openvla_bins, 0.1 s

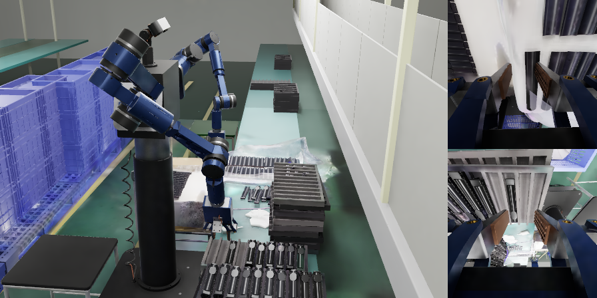R -8 274 1520, 6 67 74, -99 -6 13, 40. L -34 84 2418, 0 94 34, 100 3 -9, 37. Camera 928, 0 -94 -34

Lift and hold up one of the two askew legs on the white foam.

128 128 128 128 128 128 139 131 127 129 128 126 127 121
